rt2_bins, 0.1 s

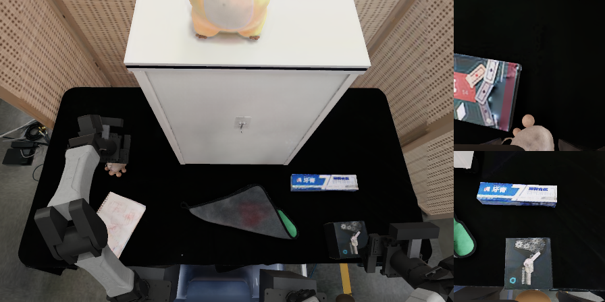R 163 -417 191, 55 7 -83, 11 -99 -1, 74. L 420 407 39, 35 9 -93, 3 -100 -9, 74. Camera 149 -8 901, 37 1 -93, 7 -100 1

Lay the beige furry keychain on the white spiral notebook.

0 128 128 128 128 128 128 1 128 128 128 128 128 128 0
